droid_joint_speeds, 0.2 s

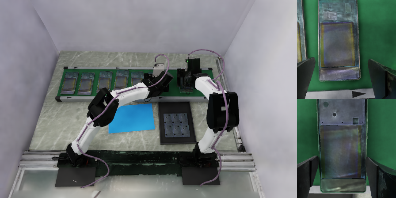R joints 6 101 67 -17 4 3, 434 -272 80, 63 -1 -78, 1 -100 2, 80. L joints -53 132 107 -22 -37 -34, 419 -93 81, 80 -5 -59, -5 -100 2, 86. Camera -181 -15 962, 49 -3 -87, -1 -100 3

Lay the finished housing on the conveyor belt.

[-0.03, 0.02, -0.07, 0.10, -0.06, -0.02, 0.28, 0.00, -0.01, -0.01, 0.01, 0.00, -0.01, 0.00]
